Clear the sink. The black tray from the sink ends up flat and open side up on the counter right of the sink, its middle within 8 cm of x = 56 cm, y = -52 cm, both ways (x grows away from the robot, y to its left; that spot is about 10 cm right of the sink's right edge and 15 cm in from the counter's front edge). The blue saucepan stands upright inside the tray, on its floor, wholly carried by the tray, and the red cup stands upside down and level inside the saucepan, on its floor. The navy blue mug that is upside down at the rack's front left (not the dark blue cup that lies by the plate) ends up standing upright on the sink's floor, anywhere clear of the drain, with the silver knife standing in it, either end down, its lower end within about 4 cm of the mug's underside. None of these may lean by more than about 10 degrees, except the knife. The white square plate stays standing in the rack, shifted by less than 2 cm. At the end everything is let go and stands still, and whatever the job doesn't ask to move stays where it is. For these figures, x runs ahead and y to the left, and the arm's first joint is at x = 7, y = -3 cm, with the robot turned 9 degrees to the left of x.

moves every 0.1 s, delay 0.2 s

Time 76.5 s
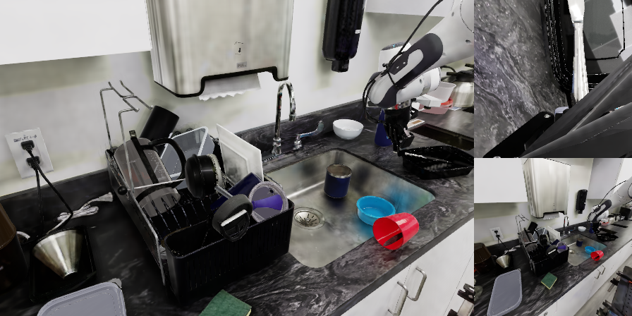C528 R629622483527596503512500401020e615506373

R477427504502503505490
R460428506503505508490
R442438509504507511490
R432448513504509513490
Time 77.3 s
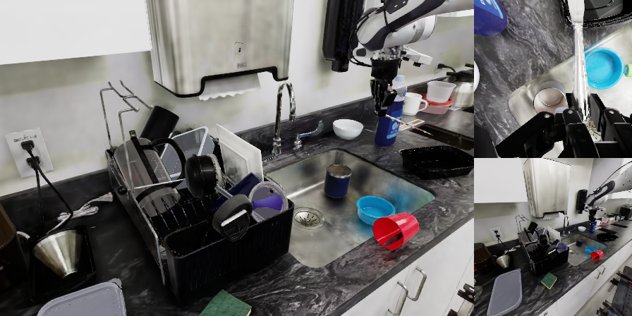C528 R605588487511599506502506400020e613497367

R424501533503515526490
R428520538502515530490
R438540542501514531490
R448552546502514532490
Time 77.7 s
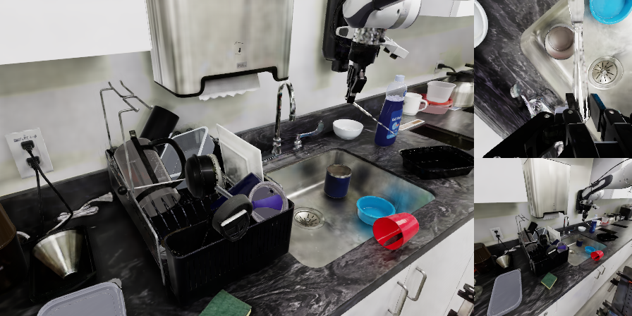C528 R580580491488599509487507401020e611500368

R463550542502512526490
R473544536502509521490
R484527526502506513490
R490513519503503507490
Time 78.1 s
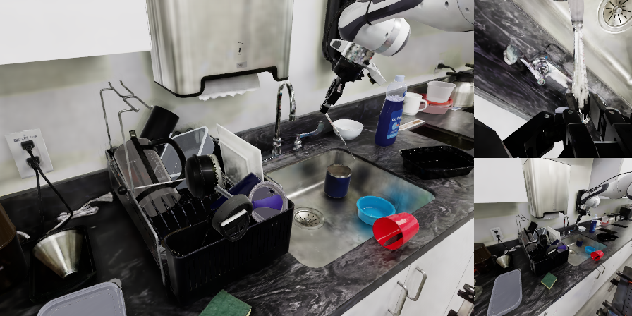C528 R565592499460591510474500403020e613512375

R494504514504501503490
R496501511504500501490
R497502509503500500490
R498505508
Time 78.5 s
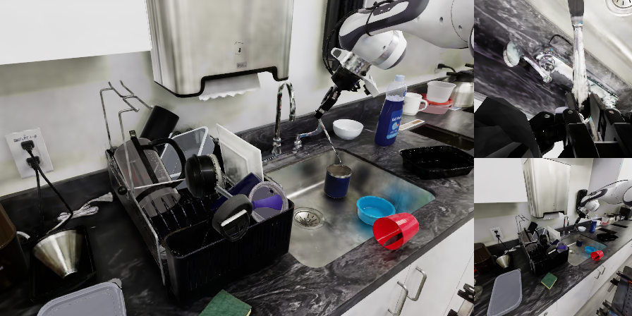C528 R562596503453588512471497404020e614519378

R498507506
R498507505
R498505503
R499502502
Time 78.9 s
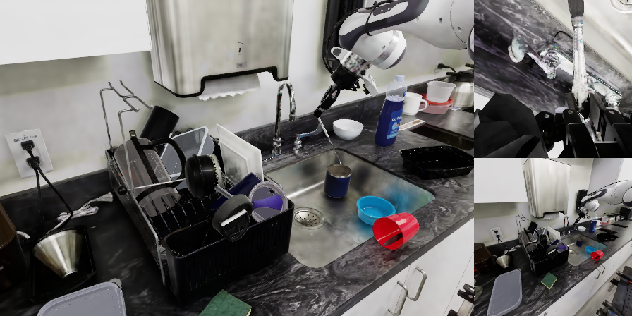C528 R562596504453587513471499404020e614520379

hold
R501498500
R502499499
R502500498
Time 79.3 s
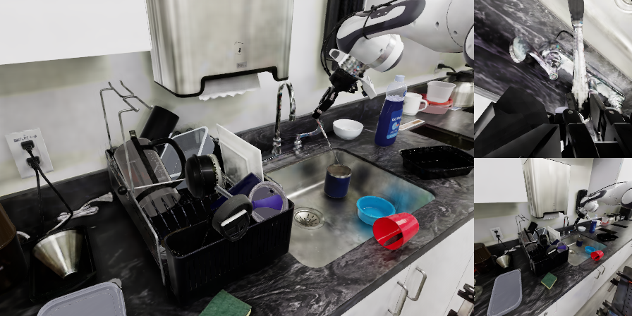C528 R561597505453587514471500404020e613522379

R501500498
R501500498
R500500498
R500500498
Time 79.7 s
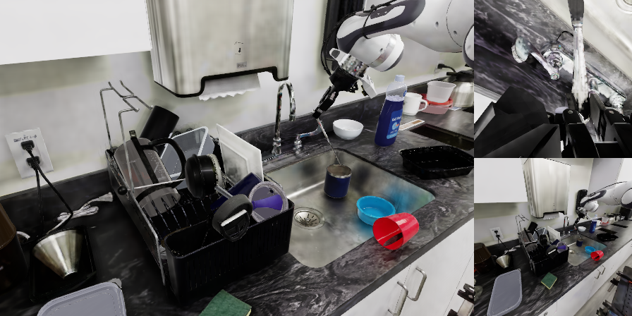C528 R561597505454587514471500404020e613522379

R500500498
R500500498
R500500498
R500500498
R500500498
R500500498
R500500498
R502509497
R504517497
R506527497
R508534498
R510539501
R510540502
R510538503
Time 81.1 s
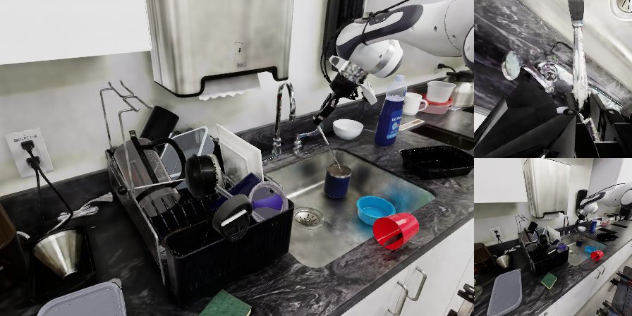C528 R562604503454588512471498404020e613523380

R508534503503500502490
R506526504503500502490
R504521504503500502490
R503516504503500502490
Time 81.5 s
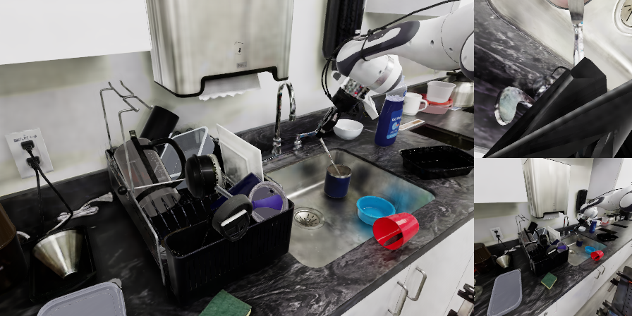C528 R565615502455588512471498404020e614526381

R502513504503501502490
R501512504503501502490
R501510504503500502490
R501510504502500502490
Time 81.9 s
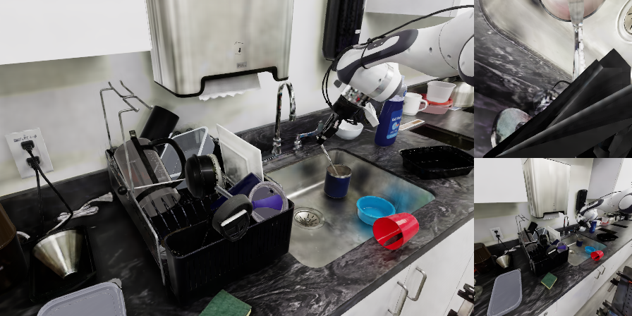C528 R567621502455588512471498404020e615528381

R501509504502500502490
R501510505503500502490
R500507505503500502490
R500504506503500502490
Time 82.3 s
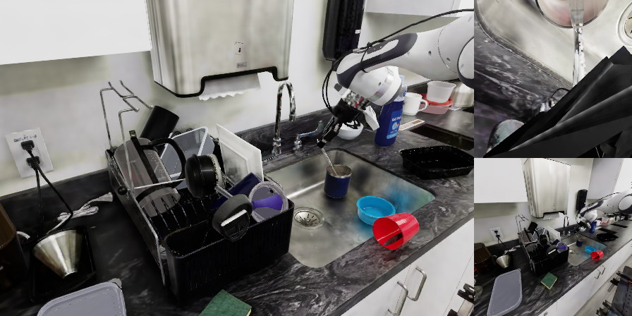C528 R567623501455589512471498404020e615529381

R499502506503500502490
R499501506503500502490
R499500506503501502490
R499500506503501502490
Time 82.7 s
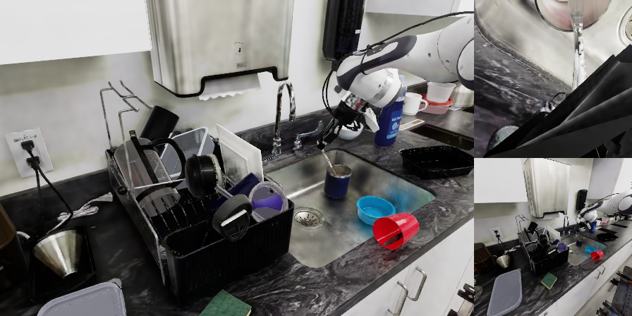C528 R567625501455589512471498404020e615530381

R500501504502500502514
R500502502501500501514
R500502501500500501514
R500501500500500500506
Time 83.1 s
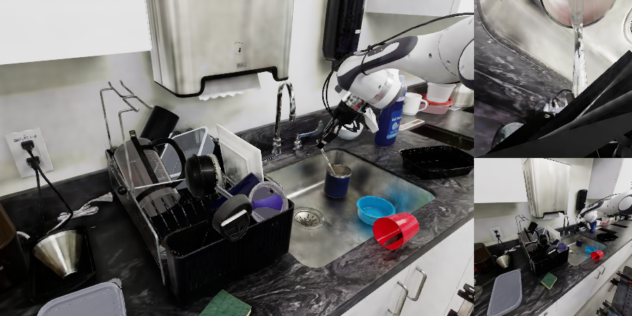C528 R567625503454588514471499404024e615530382

hold
hold
hold
hold
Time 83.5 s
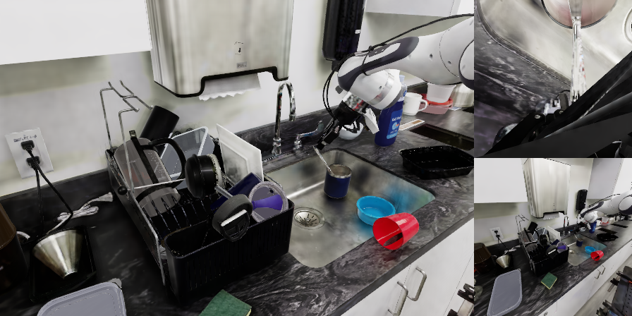C528 R567625503453587514471499404034e616530382

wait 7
R505490499
R509479497
R516465493499501499500
R523453488498502499500
R528465473494509497520
R530482460490515495521
R532504445486523492517
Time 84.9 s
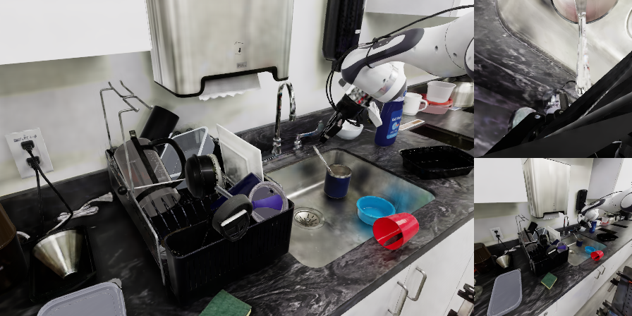C528 R570618504453587516469501405036e617526381

R533519437485529491508
R534526432484533489500
R534527429484535489500
R534525430484535489500
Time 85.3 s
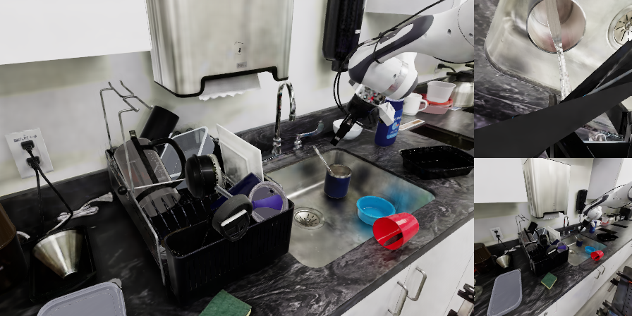C528 R579619494462591515451494413055e618513376

R534522431484535489500
R534521433485536489500
R534520435485536489500
R534521436486536489500
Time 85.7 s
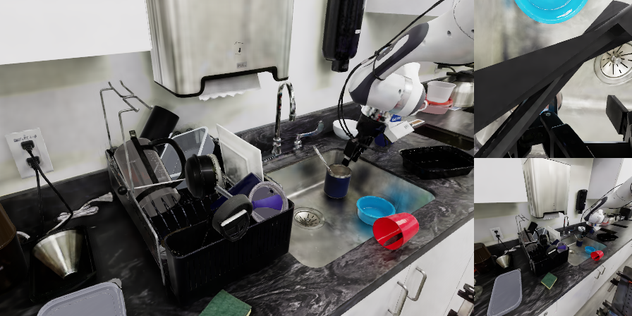C528 R588630477477597509426488434055e613505372

R534521437486535488500
R533522438486535488500
R532522440486535488500
R527518448488530490500
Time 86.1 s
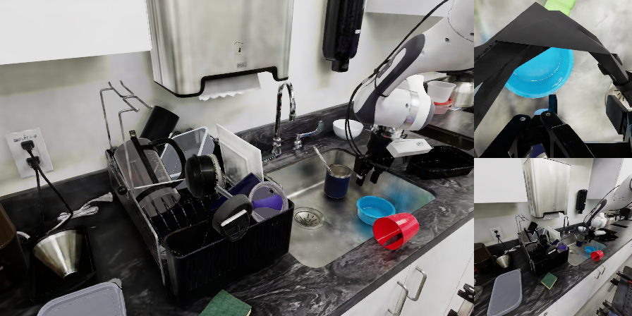C528 R598640460489599500407490464055e608501368

R524514456490526491500
R517508467492520493500
R513504476493515495500
R507500485495510496500
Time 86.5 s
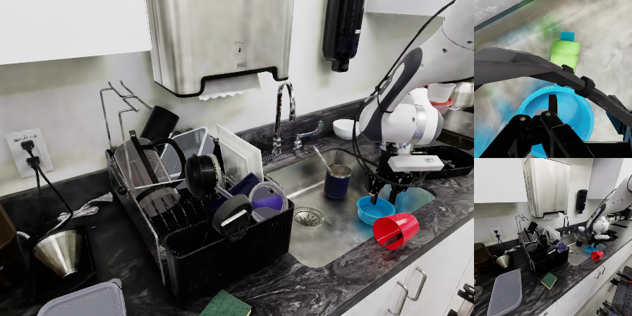C528 R606647446497600491400496492055e604500367

R504497491497507497500
R502497494498505498500
R502496494498504498500
R502496495498504498500
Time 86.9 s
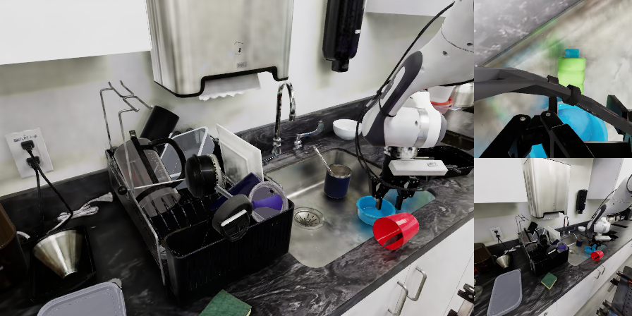C528 R608649442499599488400498500055e603500367

R502496495498503498500
R501496496498502499500
R500496497
R500497498
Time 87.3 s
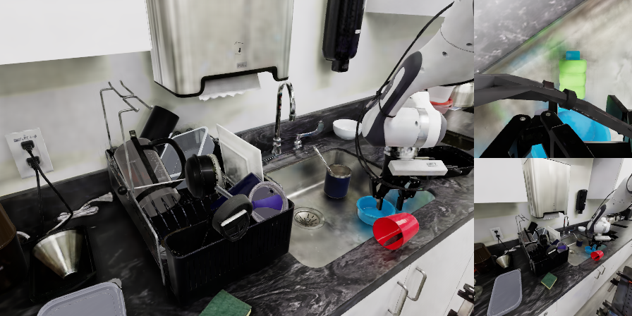C528 R608649441500599487400500502055e603500367

R500497499
R500497500
R499498500
hold
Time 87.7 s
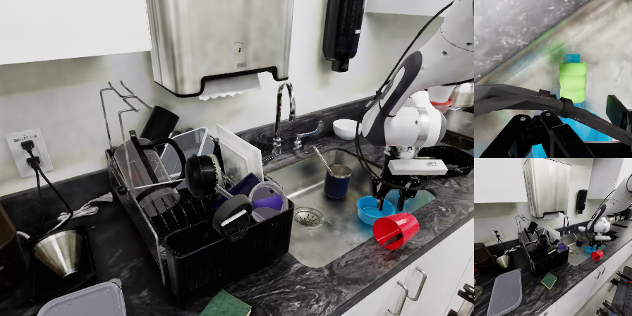C528 R609648441500599486400500503055e603500366

hold
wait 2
R500509498
R500518497
R500528496
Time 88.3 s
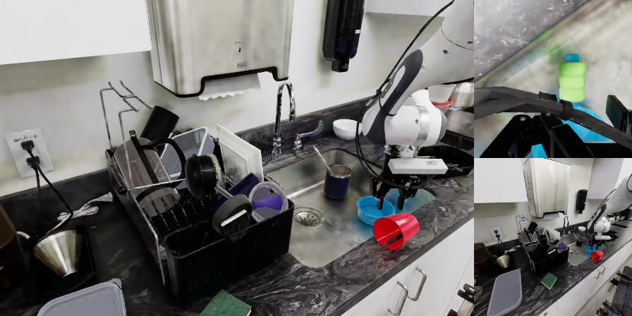C528 R608648441500599486400500503055e603500366

R500535498
R500537501
R501530504
R500526507
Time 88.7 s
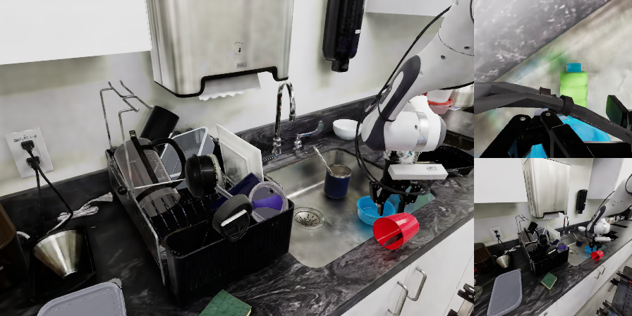C528 R609652438501599484400501502055e603501367

R499523509503500502500
R498521510503500502500
R498521511503500502500
R499520511503500502500
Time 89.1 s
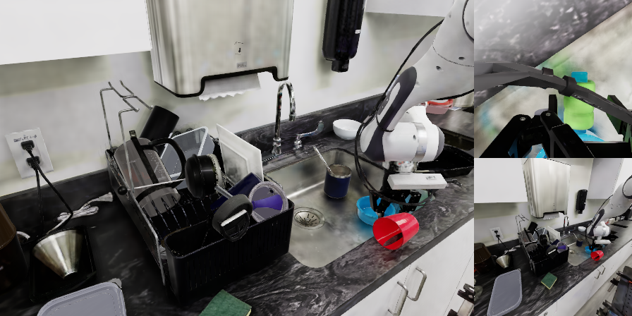C528 R609658436501599484400502502055e602505369

R499520511503500502500
R499521511503500502500
R499521511503500502500
R498518511503500502500
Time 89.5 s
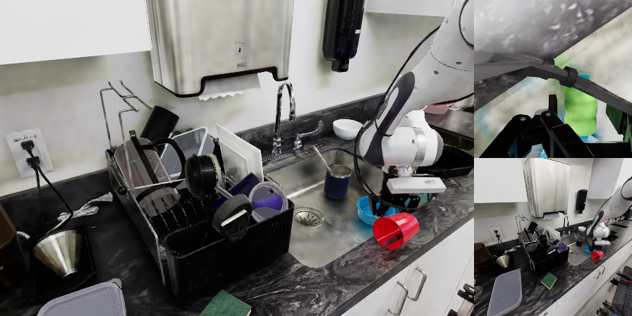C528 R609661435502599484400502502055e602506370

R498515511503500503500
R498512511503500503500
R498511512503500503500
R498510512503500503500
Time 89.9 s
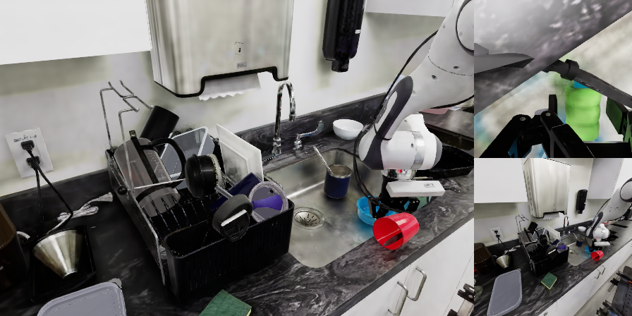C528 R609663435502599484400502502055e602508371

R498510511503500503500
R499510509502500502460
R500508506501500501460
R500505504501500501460
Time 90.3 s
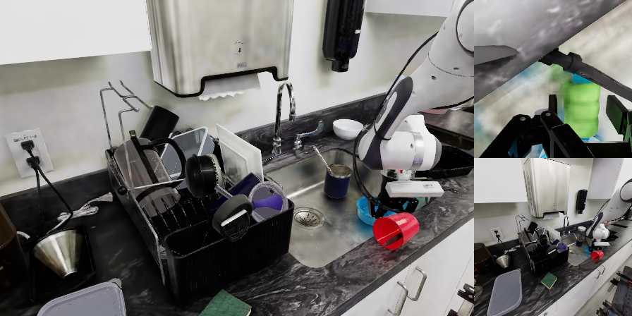C528 R609664437500599485400501502053e603509372

R499502502500500500460
R499500500500500500463
R499500499500500500463
R500500499500500500463
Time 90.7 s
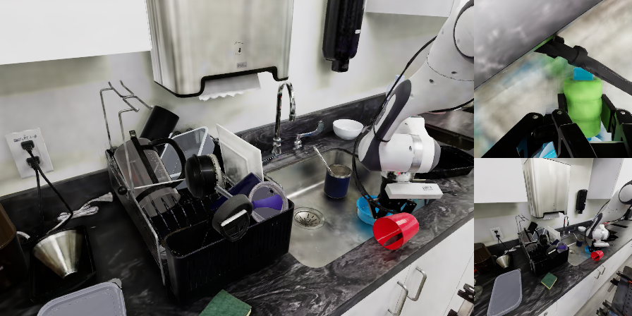C528 R609665438499599486400500502037e603510373

R500500499
R500500499
R500500499
R500500499
R500500499
R500500499
R500500499
R500500499
R500500498
R500500499
R500499499
R500499499
R500499498
R500500498
R500499498
R500486498
R500473498
R498449497499502500490
R496426495498504499490
R492408490496509499490
R488398484494515498490
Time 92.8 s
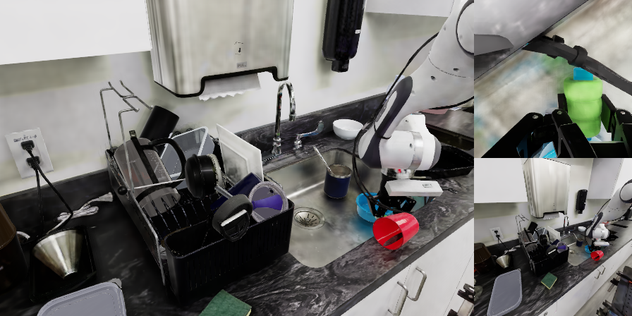C528 R608662440499599487400499503037e603508371

R485396478493520497490
R485399474492523496490
R494402479493527496490
R503405485494531496490
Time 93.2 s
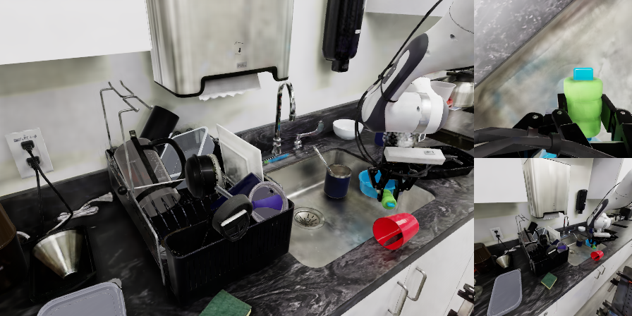C528 R604636440496599484401498516037e604493361

R525415499497534496490
R542425510499536496490
R558443523502535496490
R566457532503534496490
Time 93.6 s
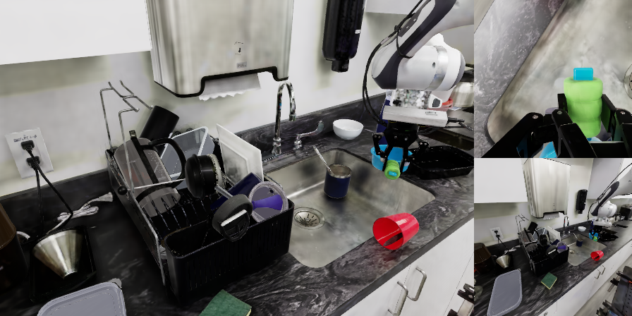C528 R604611440491598484410499544037e607482350

R567474540503535497490
R565485546502536498490
R559500551500537498490
R555513556499538498490
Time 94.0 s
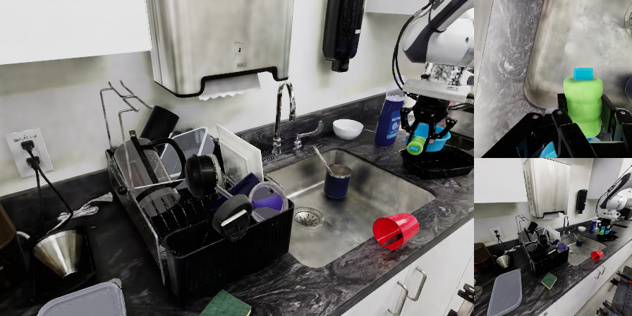C528 R623599450489599493429497571037e613480349

R546526556496537499490
R540534556495536499490
R529533548494530499490
R520528540494524499490
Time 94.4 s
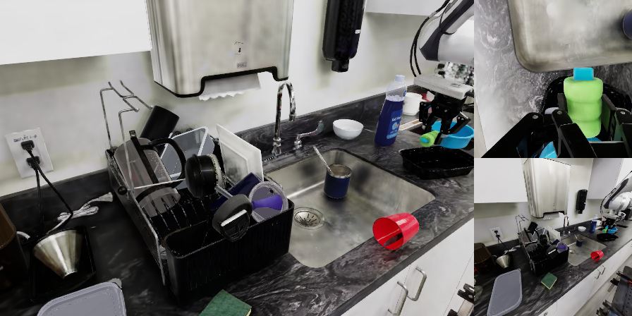C528 R639603464487599500459494591037e615488359

R509515527495516499490
R502503518496509500490
R498494511497506500490
R497489506498504501490
